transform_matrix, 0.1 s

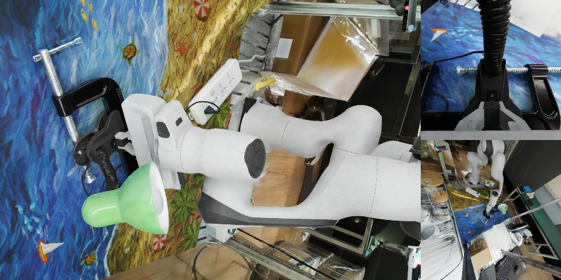R 571 49 69, 22 13 -97, 51 -86 0, 0. Camera 1075 -91 645, -80 14 -58, -59 -20 78
matrix: 0.831 0.509 0.224 0.571 0.491 -0.861 0.133 0.049 0.261 -0.001 -0.965 0.069; gripper: 0.000

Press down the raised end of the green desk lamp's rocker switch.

matrix: 0.830 0.509 0.228 0.572 0.492 -0.861 0.133 0.049 0.264 0.002 -0.964 0.068
